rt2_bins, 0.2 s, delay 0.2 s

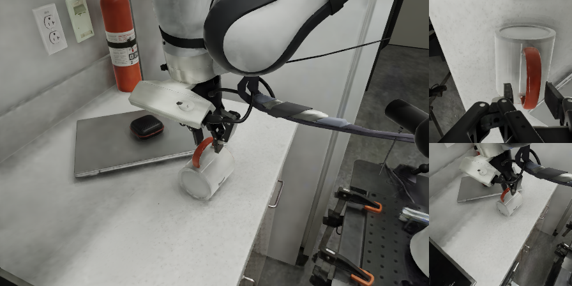R 495 73 300, -3 -18 -98, 99 -12 0, 38. Camera 279 499 667, 34 -71 -61, -90 -43 0

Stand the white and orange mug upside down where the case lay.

0 129 128 127 126 128 128 138
